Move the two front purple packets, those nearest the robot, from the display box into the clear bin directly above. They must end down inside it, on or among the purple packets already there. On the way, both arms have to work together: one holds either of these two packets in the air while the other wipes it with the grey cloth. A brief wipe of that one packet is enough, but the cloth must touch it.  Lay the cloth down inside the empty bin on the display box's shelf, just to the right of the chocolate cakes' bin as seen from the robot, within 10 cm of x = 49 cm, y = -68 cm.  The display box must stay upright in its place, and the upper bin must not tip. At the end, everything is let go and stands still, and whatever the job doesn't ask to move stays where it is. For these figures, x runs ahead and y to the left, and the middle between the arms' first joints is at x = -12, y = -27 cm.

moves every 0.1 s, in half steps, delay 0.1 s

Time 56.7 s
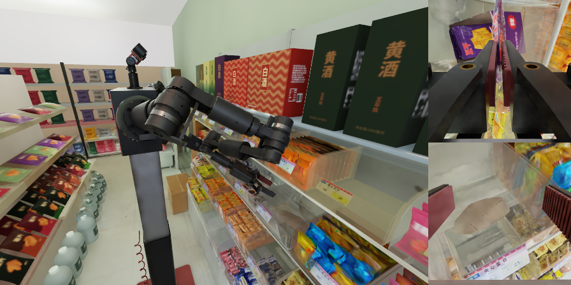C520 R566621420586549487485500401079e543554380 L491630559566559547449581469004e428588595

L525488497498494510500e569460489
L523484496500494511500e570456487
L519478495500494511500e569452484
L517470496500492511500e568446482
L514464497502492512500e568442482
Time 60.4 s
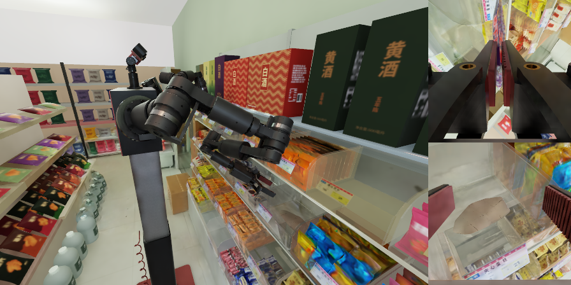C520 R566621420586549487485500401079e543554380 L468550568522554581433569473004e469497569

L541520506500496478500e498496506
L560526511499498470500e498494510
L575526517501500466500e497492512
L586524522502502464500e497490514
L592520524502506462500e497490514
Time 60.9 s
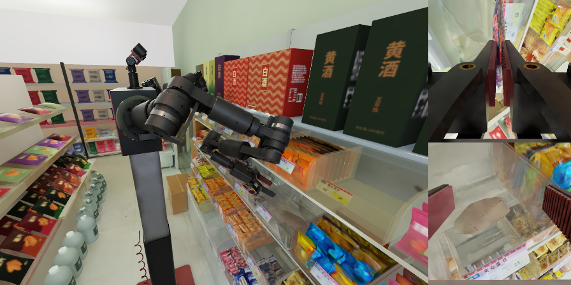C520 R566621420586549487485500401079e543554380 L487557571537545581456585472004e469496571

L594514525503510465500e497492514
L586508522504512469500e497494514
L573504516503510475500e497496512
L555504513502510484500e498496510
L533502509502506490500e500498506
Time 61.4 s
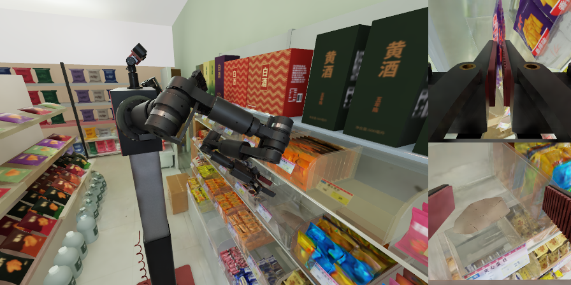C520 R566621420586549487485500401079e543554380 L506560575553534578474594477004e468495574

L513500505e499500502
hold
hold
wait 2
L510510508497500501500e500502517
L532536532488500504500e497512557
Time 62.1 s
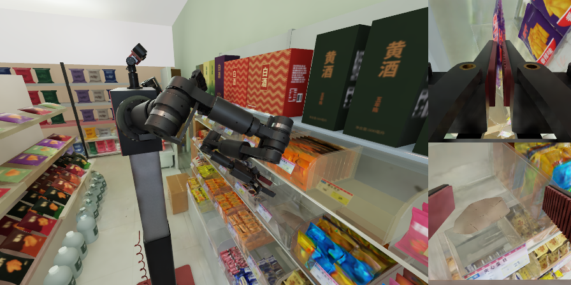C520 R566621420586549487485500401079e543554380 L509561577554534577474594476004e467496581

L555562561479500504500e489522603
L563572584477502504500e478528625
L555562584482502501500e470528617
L533540563489500500500e475520578
L512518529e488508534
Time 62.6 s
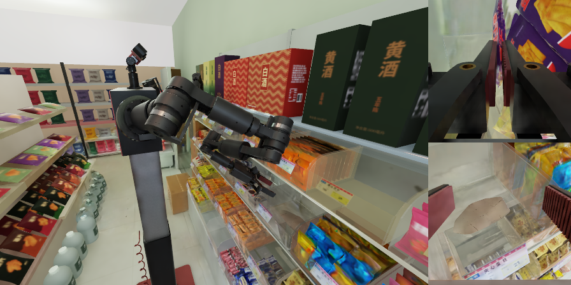C520 R566621420586549487485500401079e543554380 L521574592555546570472589464004e464499598

L501504507
hold
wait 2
L498494499503500499523
L497488497505500498523
L499490497503500499518
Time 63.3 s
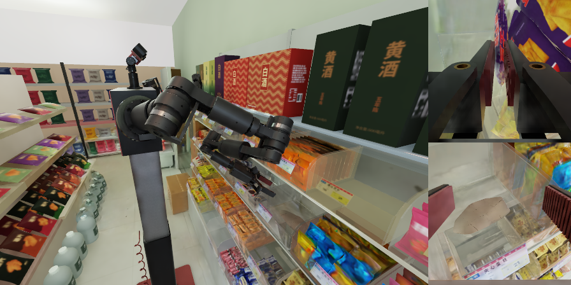C520 R566621420586549487485500401079e543554380 L521574593555544571473590465024e463501601

Le500512504
Le500512504
hold
hold
hold
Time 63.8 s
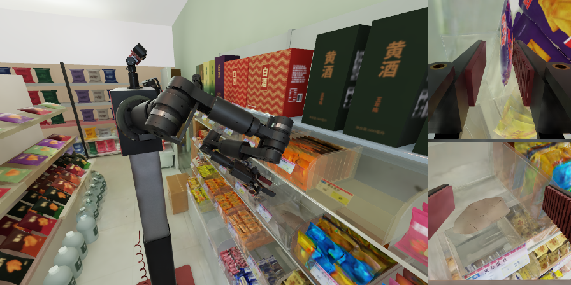C520 R566621420586549487485500401079e543554380 L521573593555544571473590465026e465501597

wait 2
L499496493503500499500e505502487
L493484474510498502500e517500457
L484470444517496507500e529500417
L471456417522494511500e532500382
L454448395525494512500e528500356
L437444382529494514500e518504343
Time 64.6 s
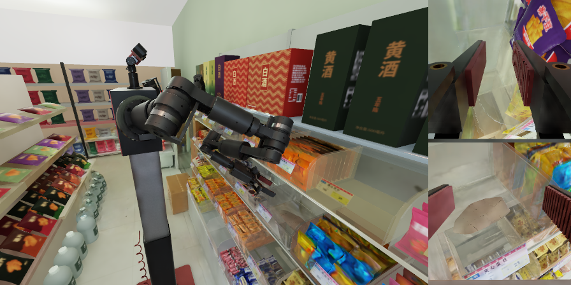C520 R566621420586549487485500401079e543554380 L512563576547535581467592480026e469502576

L423446381529496518500e505508343
L421452391527498517500e491510361
L432462412523498513500e486510389
L455478445513500510500e489508431
L481492477505500504500e494502472
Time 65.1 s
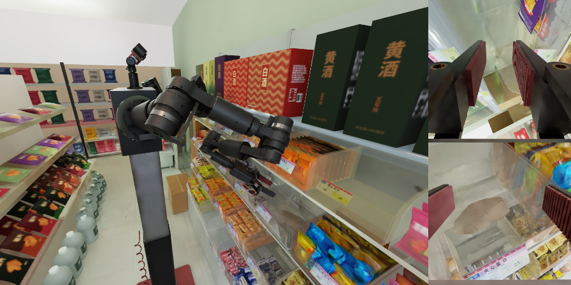C520 R566621420586549487485500401079e543554380 L497554556541524588456590496026e469503550

L496498494
hold
hold
hold
L504512501500502500500e503514503
L511542504501504503500e511548511
